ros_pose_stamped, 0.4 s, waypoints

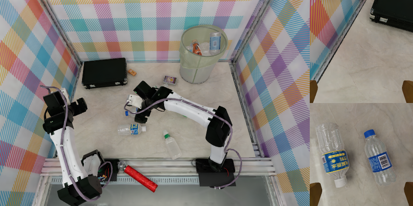R 250 88 180, 18 46 -87, 97 -21 10, 90. L 235 415 253, 65 30 -70, 42 -91 0, 91. Camera -159 -1 970, 50 1 -87, 0 -100 -2
right_pose: {position: {x: 0.2499, y: 0.0883, z: 0.1796}, orientation: {x: -0.744, y: -0.618, z: -0.224, w: 0.122}}
right_gripper: {position: 0.0897}
left_pose: {position: {x: 0.2350, y: 0.4152, z: 0.2526}, orientation: {x: -0.902, y: -0.197, z: -0.375, w: 0.081}}
left_gripper: {position: 0.0914}

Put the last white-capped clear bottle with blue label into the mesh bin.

right_pose: {position: {x: 0.2002, y: 0.1208, z: 0.1414}, orientation: {x: -0.702, y: -0.691, z: -0.125, w: 0.120}}
right_gripper: {position: 0.0907}
left_pose: {position: {x: 0.2349, y: 0.4150, z: 0.2528}, orientation: {x: -0.902, y: -0.197, z: -0.376, w: 0.081}}
left_gripper: {position: 0.0922}
